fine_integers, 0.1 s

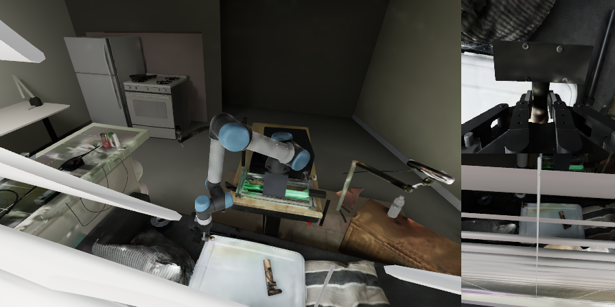R 397 -345 -78, -6 0 -100, -99 -15 6, 20. Camera 1152 -27 990, -82 -20 -53, -23 97 0
39733,-34514,-7761,23586,-20197,-725,2038

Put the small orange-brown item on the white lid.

46733,-23611,-7364,25527,-17759,-676,2
